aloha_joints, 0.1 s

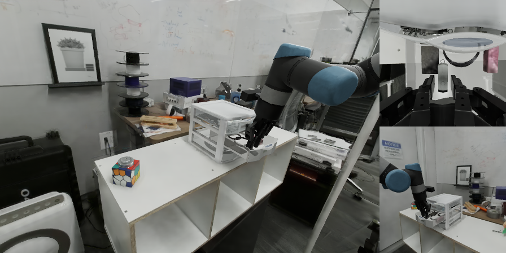R joints -199 -76 116 -140 -87 -17, 563 -44 103, 18 -1 -98, -4 -100 0, 27. Camera 288 477 375, 70 -60 -39, -63 -77 7
[-3.482, -1.320, 2.020, -2.437, -1.520, -0.297, 0.32]

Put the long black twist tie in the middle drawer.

[-3.485, -1.385, 1.981, -2.325, -1.528, -0.219, 0.31]
